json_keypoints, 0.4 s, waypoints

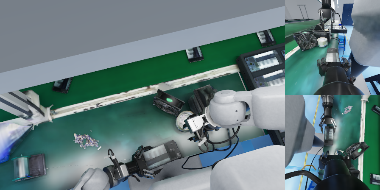R 224 -63 124, -3 22 -98, 99 16 1, 40. L 170 59 26, 10 -83 -55, -99 -12 0, 88. Camera 135 136 1042, 29 -8 -95, -26 -97 0
{"right": {"points": [227.7, -89.6, 240.9, 194.5, -68.0, 123.7, 254.0, -58.4, 124.1]}, "left": {"points": [157.4, 158.8, 91.1, 116.2, 52.2, 25.9, 223.0, 65.6, 25.4]}}

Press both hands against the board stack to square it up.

{"right": {"points": [187.1, -59.6, 168.4, 156.4, -52.8, 48.7, 216.0, -45.1, 49.0]}, "left": {"points": [151.6, 227.5, 96.6, 111.2, 120.8, 31.1, 218.1, 134.9, 31.0]}}
